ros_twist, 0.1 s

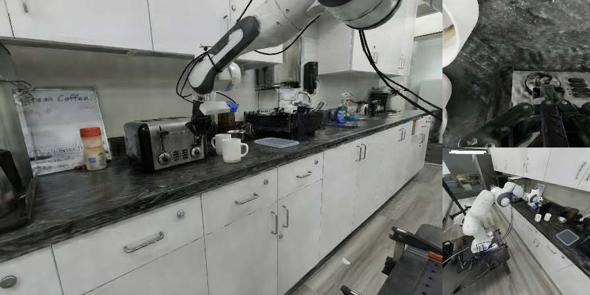R 821 36 97, 30 0 -95, -4 100 -1, 0. Camera 88 477 248, 78 -59 -21, -61 -79 -5

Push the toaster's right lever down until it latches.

twist: {linear: {x: 0.000, y: 0.000, z: 0.025}, angular: {x: 0.00, y: 0.00, z: 0.00}}
gripper: {position: 0.000}
